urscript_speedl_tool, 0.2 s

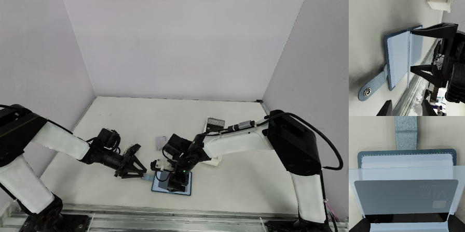R 6 645 361, -34 94 5, 14 0 99, 84. L -119 605 369, 87 47 -14, 46 -88 -6, 33. Camera 664, 1 65 76, 100 -2 0

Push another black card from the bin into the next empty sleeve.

speedl(in_tool([-0.002, 0.000, 0.001, 0.00, 0.18, 0.00]), a=5) # right
rq_move(56) # right
speedl(in_tool([-0.001, 0.009, 0.030, 0.02, 0.01, -0.01]), a=5) # left
rq_move(164) # left
